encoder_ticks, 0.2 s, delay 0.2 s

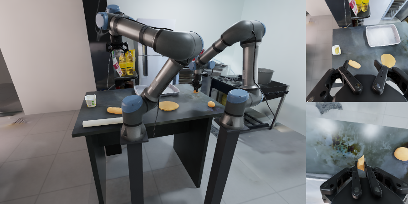R joints -72 -104 -116 -51 90 95, 518 -302 80, 0 -1 -100, -98 -21 0, 22. L joints -44 -55 -110 -86 71 41, 375 396 428, 46 -1 -89, 0 -100 1, 88. Camera -791 354 573, 90 -16 -40, -18 -98 0
1226,869,731,1471,3069,3129,22,1543,1426,797,1075,2850,2514,88

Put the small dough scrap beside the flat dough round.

1242,873,729,1469,3069,3168,4,1543,1426,797,1075,2850,2514,88
